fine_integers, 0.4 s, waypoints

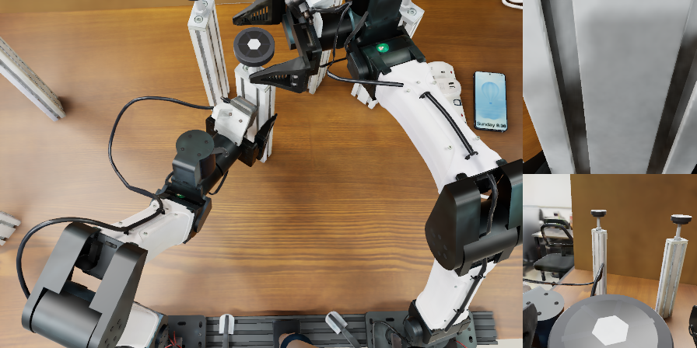R 390 52 376, -23 97 0, 97 23 1, 94. L 391 42 176, 79 -58 -19, -59 -81 1, 61. Camera 28 32 911, 31 1 -95, -2 -100 -2
38999,5157,37649,-10261,-13155,-10433,9377,39101,4165,17589,20567,-6639,16865,6075

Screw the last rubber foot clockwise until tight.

38882,4963,37221,-10359,-13032,-10154,9420,39119,4161,17592,20575,-6632,16855,4442
